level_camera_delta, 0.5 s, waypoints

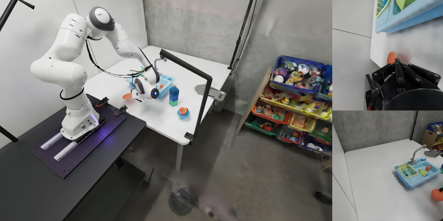R -277 771 934, -60 54 59, 54 82 -21, 2. Camera 848, 0 71 70, 100 1 0

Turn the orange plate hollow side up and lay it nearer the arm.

R502533505486517517498
